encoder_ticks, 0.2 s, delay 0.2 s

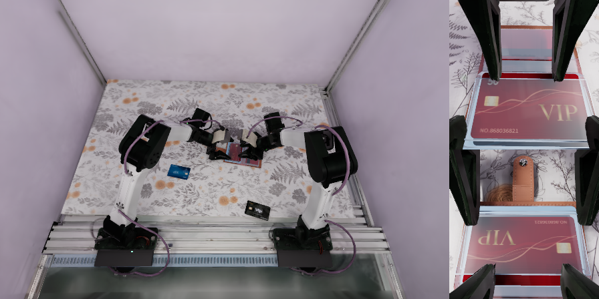R joints 15 113 60 -16 -41 -59, 353 -105 26, 11 69 -71, 99 -16 0, 48. L joints -29 134 82 -6 57 53, 363 -52 21, -14 -87 -46, -99 16 1, 87. Camera -110 4 850, 49 -4 -87, 0 -100 4
2214,3328,2726,1868,1587,1376,48,1720,3575,2982,1976,2696,2652,87

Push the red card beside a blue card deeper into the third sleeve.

2196,3324,2720,1845,1582,1353,49,1718,3574,2980,1966,2684,2658,87
